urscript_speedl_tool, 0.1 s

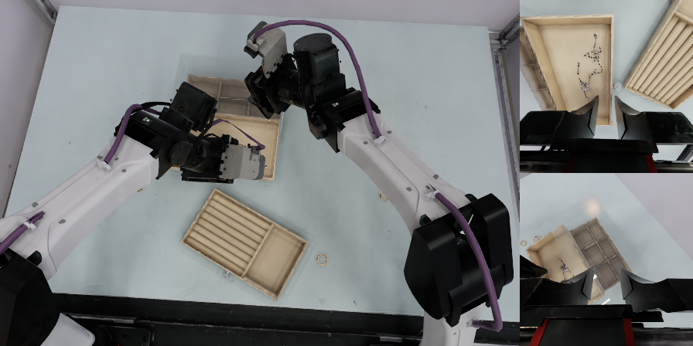R -3 630 361, -67 51 54, 62 -2 78, 50. L -98 682 212, 40 91 8, -11 13 -99, 32. Camera 753, 0 96 28, 100 0 0

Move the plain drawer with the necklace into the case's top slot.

speedl(in_tool([-0.001, 0.004, -0.002, 0.00, 0.00, 0.00]), a=5) # right
rq_move(109) # right
speedl(in_tool([-0.010, 0.002, 0.025, 0.00, 0.00, 0.00]), a=5) # left
rq_move(161) # left
